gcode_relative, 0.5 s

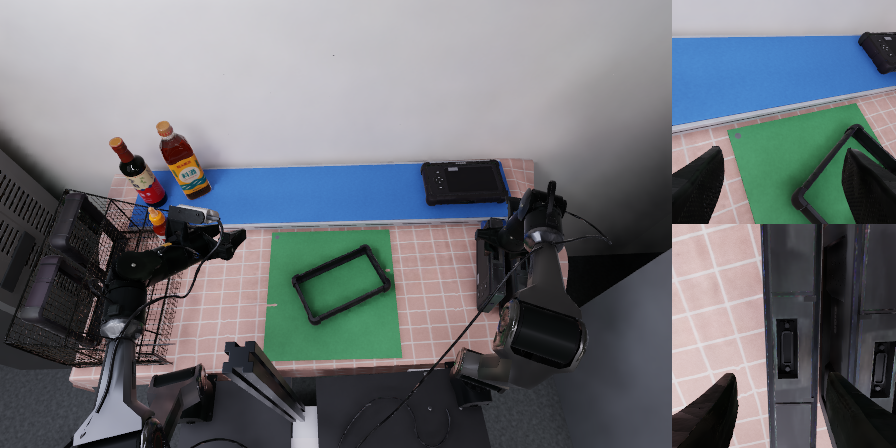R 249 -394 157, 9 -2 -100, -24 -97 0, 47. L 270 197 269, 65 -50 -57, -41 -87 29, 65. Camera -140 -20 965, 51 -1 -86, -5 -100 -2

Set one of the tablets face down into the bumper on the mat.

T1 G91 G1 X-0.5 Y-2.5 Z-0.6 A0.1 B0.0 C0.2 S48.2
T2 G91 G1 X0.0 Y0.0 Z0.0 A0.0 B0.0 C0.0 S65.5
